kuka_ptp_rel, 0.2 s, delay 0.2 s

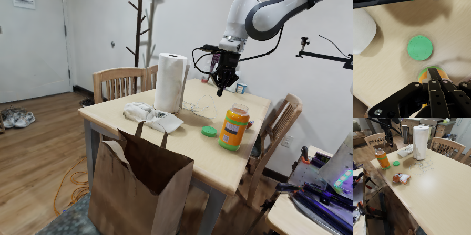R joints 57 -1 -40 -133 -1 132 -134, 488 145 195, 1 0 -100, -47 -89 0, 0. Camera 128 815 390, 59 -69 -42, -70 -69 16

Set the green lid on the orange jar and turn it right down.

PTP_REL {A1 -0.01, A2 4.70, A3 0.40, A4 -1.20, A5 4.13, A6 4.40, A7 -2.59}
GRIP(42.9)
